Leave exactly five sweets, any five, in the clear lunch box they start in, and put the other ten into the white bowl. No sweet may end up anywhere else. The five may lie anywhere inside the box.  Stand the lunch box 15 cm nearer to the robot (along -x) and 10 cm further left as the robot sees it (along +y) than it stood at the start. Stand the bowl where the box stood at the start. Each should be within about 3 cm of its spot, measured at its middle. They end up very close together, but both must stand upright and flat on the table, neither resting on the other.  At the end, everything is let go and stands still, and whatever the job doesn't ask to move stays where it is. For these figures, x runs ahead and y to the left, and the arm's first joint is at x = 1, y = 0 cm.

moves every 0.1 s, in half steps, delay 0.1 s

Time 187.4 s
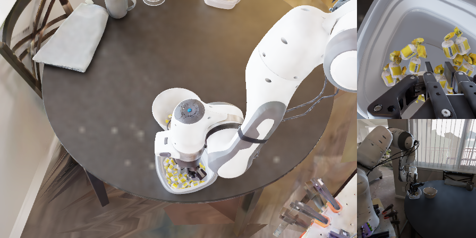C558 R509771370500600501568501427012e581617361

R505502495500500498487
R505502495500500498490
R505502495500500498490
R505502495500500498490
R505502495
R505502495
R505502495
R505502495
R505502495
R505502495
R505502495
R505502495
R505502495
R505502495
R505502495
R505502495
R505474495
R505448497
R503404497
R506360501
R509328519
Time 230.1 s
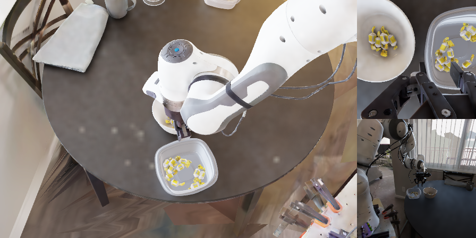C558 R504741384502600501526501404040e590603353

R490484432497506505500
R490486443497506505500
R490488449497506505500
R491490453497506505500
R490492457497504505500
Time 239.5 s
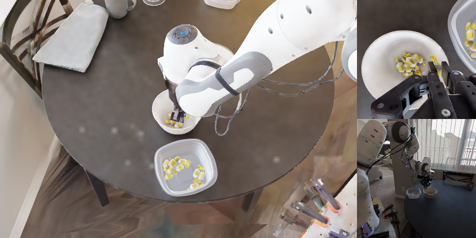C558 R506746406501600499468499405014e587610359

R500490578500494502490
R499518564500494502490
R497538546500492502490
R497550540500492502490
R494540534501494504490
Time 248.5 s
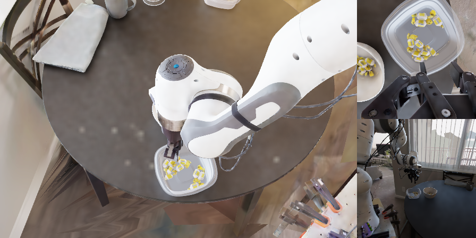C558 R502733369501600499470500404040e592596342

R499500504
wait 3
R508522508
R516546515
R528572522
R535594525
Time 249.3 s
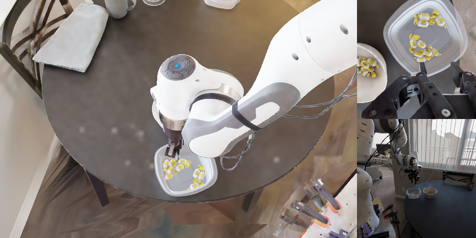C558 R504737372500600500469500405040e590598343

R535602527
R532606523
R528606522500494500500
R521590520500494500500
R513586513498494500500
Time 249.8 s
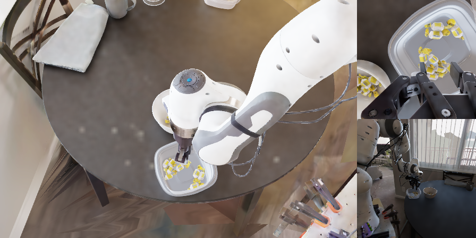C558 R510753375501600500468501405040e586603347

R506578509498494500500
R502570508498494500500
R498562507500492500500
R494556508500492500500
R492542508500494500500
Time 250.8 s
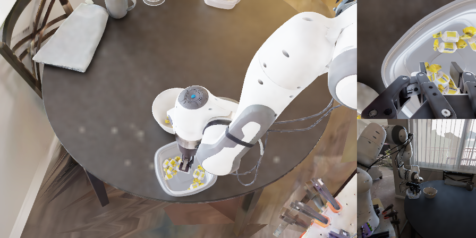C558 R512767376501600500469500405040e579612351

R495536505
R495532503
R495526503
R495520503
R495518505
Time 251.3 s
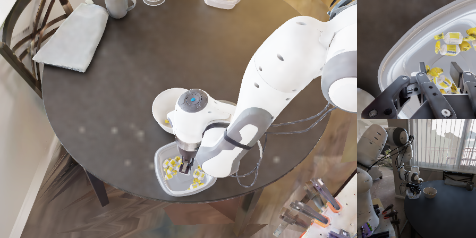C558 R511770376501600500469500405040e577615352

R495516505
R497514505
R499512502
R499506502
hold
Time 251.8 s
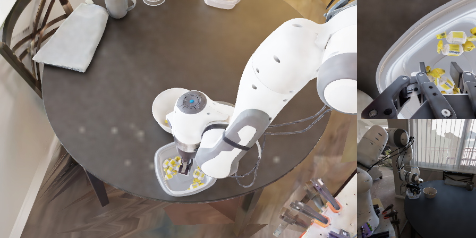C558 R511772376501600500470500404040e577616352

hold
hold
hold
hold
R502502500500500500460
R502502500500500500460
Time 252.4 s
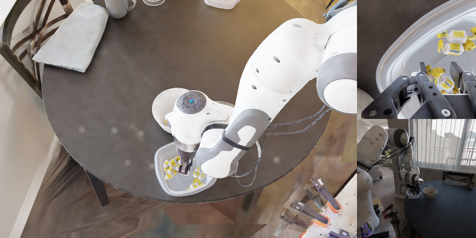C558 R510771376500600500471500404032e577616352

R502502500500500500462
R505500497500500500473
R506502490498500500483
R506502490498500500483
R506500490498500500483
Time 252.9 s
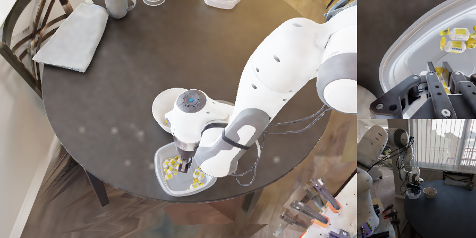C558 R510771377500600501471501404016e578614352

R506500490
R506500490
R506500490
R506500490
R506500490
R506500490
R506500490
R506500490
R506500490
R506500490
R506500490
R506500490
R506472490
R505444488
R503398485
R505354485
R508326498
R516358498
R521360509
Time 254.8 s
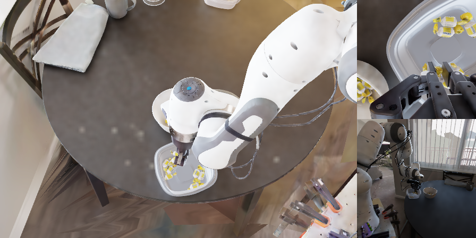C558 R506753379498600502472501404016e583607350

R522402530497502495490
R516428552495502495490
R508450568495502495490
R502466551493502498490
R495476555493502498490
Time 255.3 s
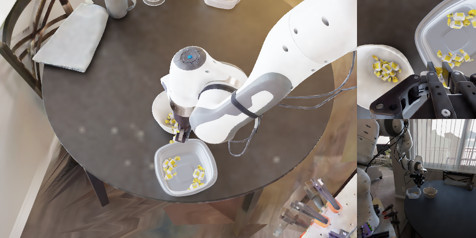C558 R508741390499600503472502404016e590601350

R490486560493502498490
R484490572493502498490
R485494557493502498490
R484500563493502498490
R483502566493502498490
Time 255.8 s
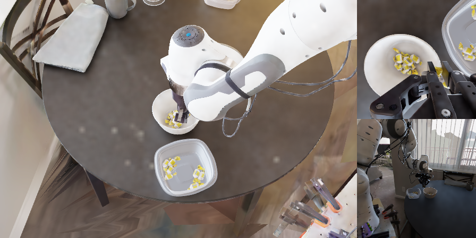C558 R508741403500600502472502404016e590604355

R479504577493502498490
R481502560494502499490
R483528541
R487550522494502499490
R486562512494502499490
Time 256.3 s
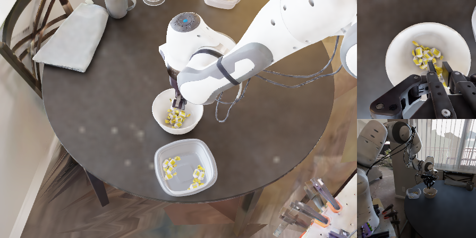C558 R507745415500600502471502404016e587611361

R484554510
R483546508
R483534506
R484526504
R484520502
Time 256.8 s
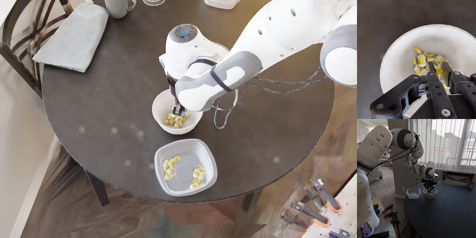C558 R507757416501600500471500404016e584618365

R486514501
R486510501
R488508501
R488506501
R488506501
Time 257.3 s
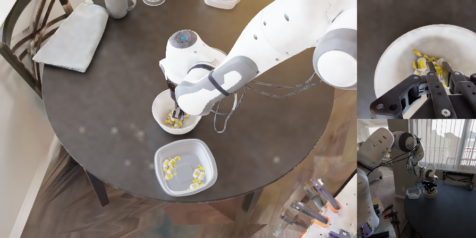C558 R506762416501600500471500404016e582621366

R488502501
R488498501
R488492503
R488488503
R488488501
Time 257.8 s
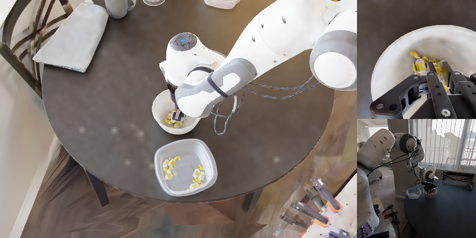C558 R506763416500600500471500404016e582622366

R490488500
R491490498
R495492497
R497494497
R501494498
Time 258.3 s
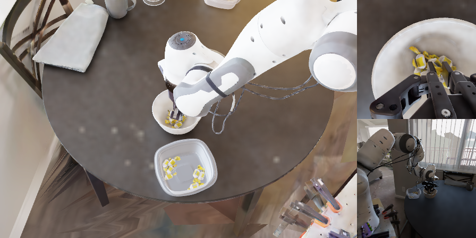C558 R504762416499600500471500404016e581623366

R503496497
R506496499
R506496499
R503496497
R503496497
R503496497
R503496497
R501496498
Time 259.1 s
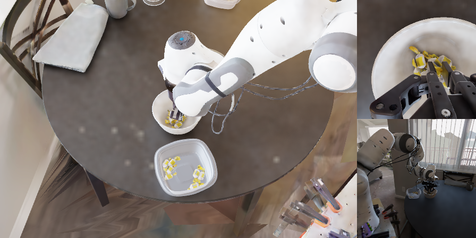C558 R505762416500600500471500404016e581622366

hold
hold
hold
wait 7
R500500498500500500517
R500500500500500500517
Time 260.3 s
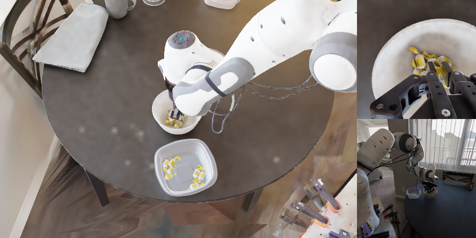C558 R505762416500600500471500404020e581622366

R500500500500500500517
R500500500500500500509
hold
hold
hold
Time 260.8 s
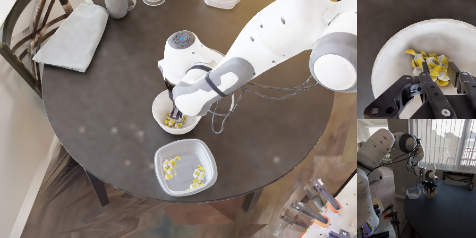C558 R505762416500600500471500404033e581622365

hold
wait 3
R500472500500498500500
R500444500
R500408484500488500500
R500382467500478500500
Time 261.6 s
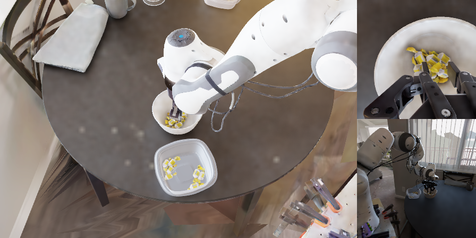C558 R504757416500600500472500404033e583619364

R502400440500478498500
R505426419500480498500
R509456407500482498500
R510480432501486498500
R509488434502486500500
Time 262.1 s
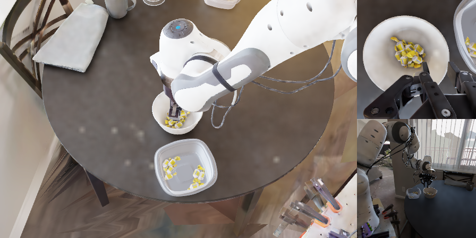C558 R503742402500600499484499401033e587608357

R505488435502486500500
R500486424504484501500
R499488445505488503500
R496486441505486503500
R496484439505486503500
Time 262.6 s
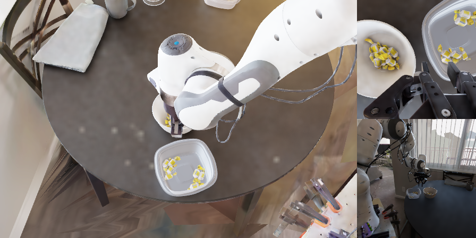C558 R503740388502600497492497400033e589603351

R494484433507486502500
R494486448507488504500
R493488454507490504500
R493488463507492504500
R494490468507492504500
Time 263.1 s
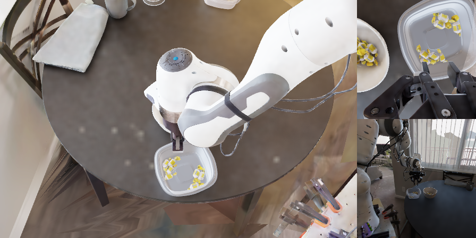C558 R503738374502600497501497400033e590600346

R492492473507494504500
R491492480505496505500
R490494486505498503500
R491494488505498503500
R491496490505498503500
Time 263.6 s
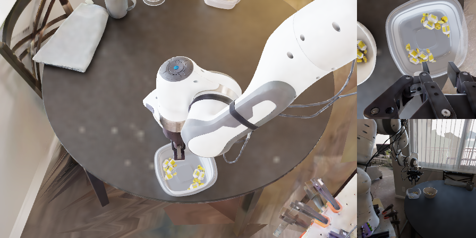C558 R503737369502600497505497400033e591598344

R491496488505498503500
R491494488505498505500
R490496494507500504500
R490496500507500504500
R489498507507502504500
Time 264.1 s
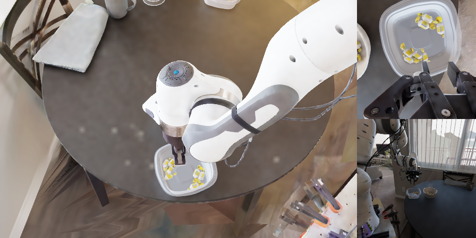C558 R503736366502600498507497400033e591597343

R488498509505502505500
R488498511505504503500
R488500511505504503500
R490500509505504503500
R491500506
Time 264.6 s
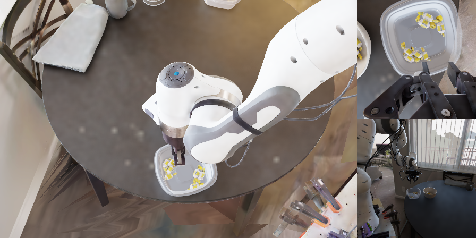C558 R502736367501600499506499400033e591597343

R495502503
hold
hold
hold
hold
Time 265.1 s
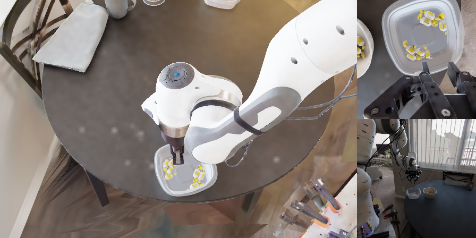C558 R502736367500600500505500400033e591597343

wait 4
R505510503500514500507
R509518504502530500507
R516526506503542497506
R520530506503548497500
R519530504503550497500
R519528504503550497500
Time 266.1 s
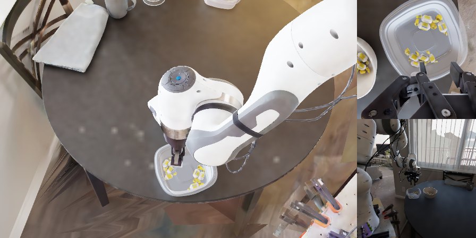C558 R504740368502600501480501402040e590599343

R521526503504550499500
R521526503504552499500
R521526503503552497500
R521526503503552497500
R521528503503552497500
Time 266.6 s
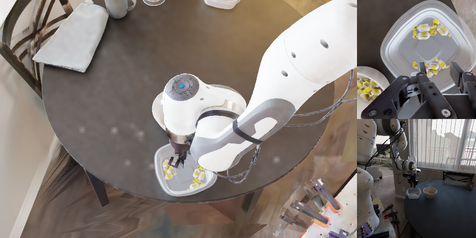C558 R508745369504600503450504414040e587600341

R521530503504554499500
R521532503504554499500
R521532501501554498500
R520532499501554498500
R516530500502554500500
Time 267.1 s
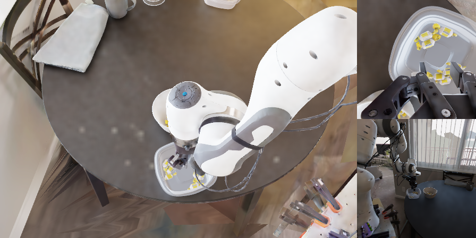C558 R512751371507600504424508435040e584602340

R514530499502554500500
R514530499502554500500
R514542499500540500500
R512554499498524500500
R510546500498512500500
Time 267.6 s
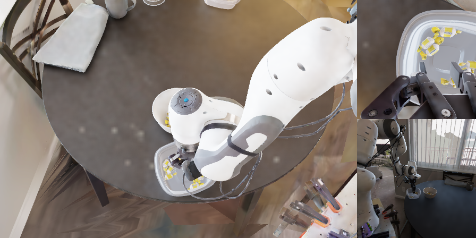C558 R515759371508600505410509458040e580606339

R508546500498508499500
R504542501498506499500
R498536500
R494532501
R494528501
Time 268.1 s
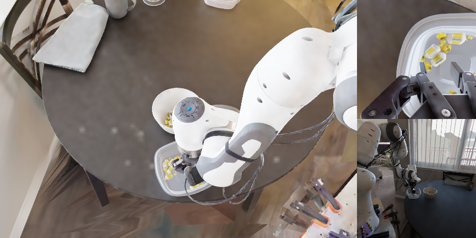C558 R517766371509600504409510459040e576610341

R495524503
R495522503
R495520503
R495520503
R495518503
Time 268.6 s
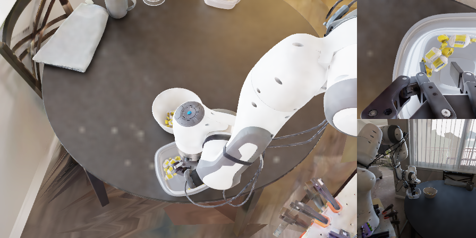C558 R517770371509600504409510459040e574612341

R495512503
R495508503
R495504503
R497504503
R497504503
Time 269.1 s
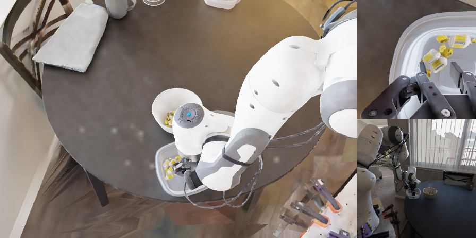C558 R517771371509600504409509460040e574614341

R497504503
R496504501
R498504500
R498504500
R500504498
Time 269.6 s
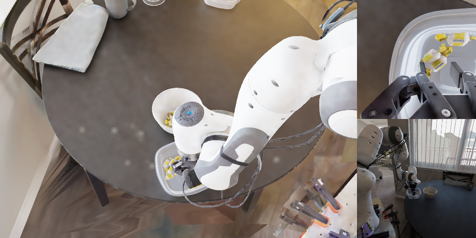C558 R516771372508600503408509462040e574614341

hold
hold
hold
hold
hold
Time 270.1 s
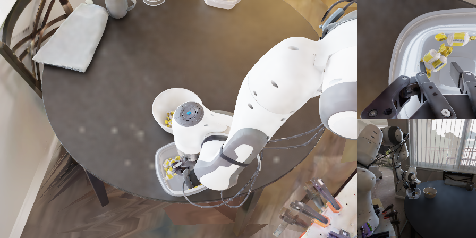C558 R516771372508600503408509462040e573614341

R500504498500498500460
R500504498500498500460
R500504498500498500462
R499506494498498500471
R500508492498498500477
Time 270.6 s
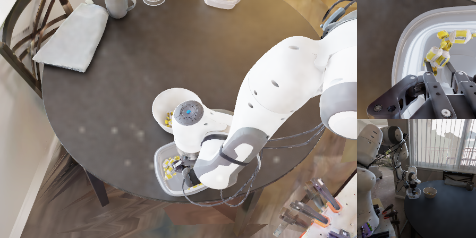C558 R516771372508600504408509462021e574614341

R502508491498498500478
R502508491498498500480
R502508491498498500480
R502508491498498500480
R502508491
R502508491
R502508491
R502508491
R502508491
R502508491
R502508491
R502508491
R502508491
R502508491
R502508491
R502508491
R500482492
R498456490
R495412489498506500490
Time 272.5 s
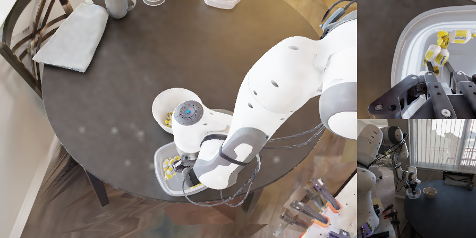C558 R516770372508600504408509461020e575612340

R493370487499514502490
R492344510499524502490
R497336530499532502490
R503372557499532502490
R505414573498530500490
